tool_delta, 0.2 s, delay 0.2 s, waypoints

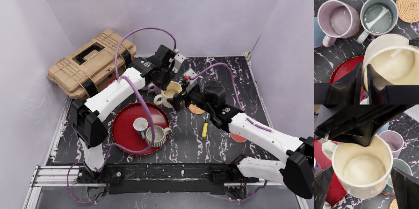R 65 624 431, -73 21 65, 67 -2 75, 90. L 22 633 481, 36 79 50, 75 8 -66, 6. Camera 852, -2 86 51, 100 3 0

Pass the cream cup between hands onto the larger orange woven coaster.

R503500507500501500501 L501500498500500499494
